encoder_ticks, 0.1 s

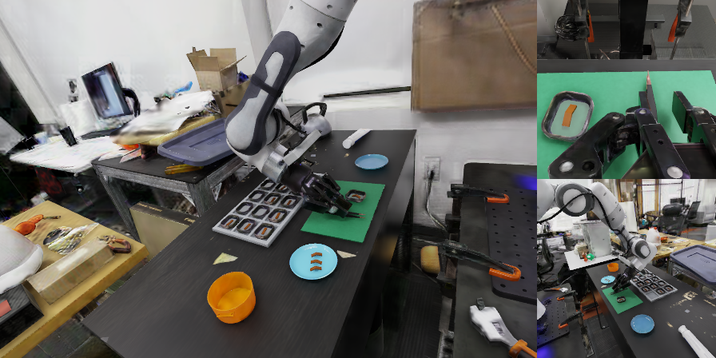R joints -8 53 9 -90 -5 88 3, 429 -1 31, -82 3 -57, 2 100 2, 28. Camera 225 530 450, 54 -70 -47, -84 -50 -22
1952,2654,2149,1029,1988,3047,2084,28

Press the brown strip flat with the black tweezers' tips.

1958,2660,2145,1024,1970,3071,2083,28
